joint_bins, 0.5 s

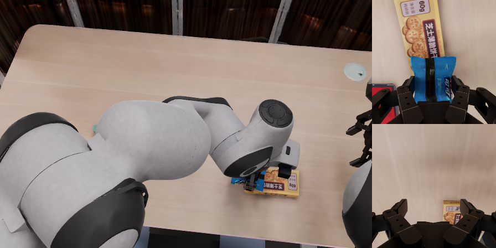R joints -12 16 -15 -122 27 125 1, 498 -435 133, 0 34 -94, -100 1 0, 85. L joints -30 28 -15 -116 11 143 2, 422 -176 71, 0 0 -100, -99 16 0, 58. Camera 51 -37 995, 48 5 -87, 10 -99 0

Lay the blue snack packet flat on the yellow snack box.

128 128 128 128 128 128 128 255 110 150 134 163 128 116 97 173
